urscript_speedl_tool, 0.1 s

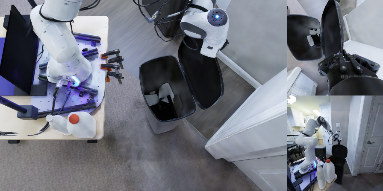R 332 1079 546, 23 97 8, 91 -24 33, 10. Camera 1206, 0 96 30, 100 0 0

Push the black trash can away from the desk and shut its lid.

speedl(in_tool([-0.009, 0.133, 0.039, 0.02, 0.00, 0.06]), a=5)
rq_move(255)
